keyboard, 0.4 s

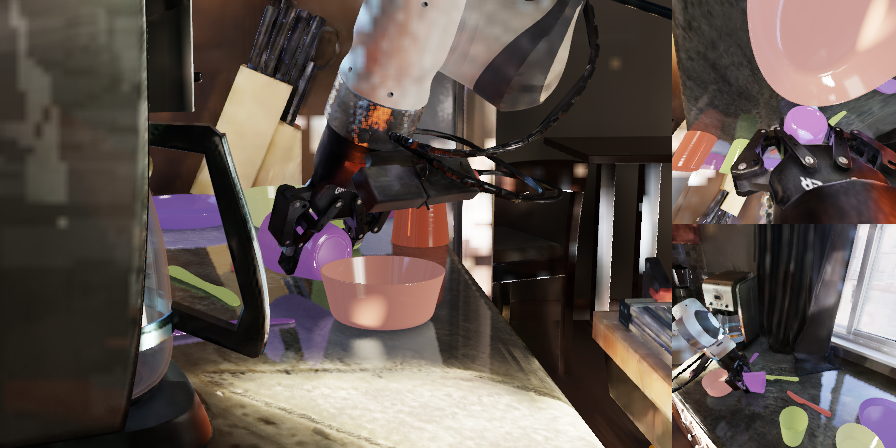R -24 236 1022, -30 87 38, -79 -1 -61, 65. Camera 271, 0 19 98, 100 0 0

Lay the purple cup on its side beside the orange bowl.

> f13 w1 i1 x40
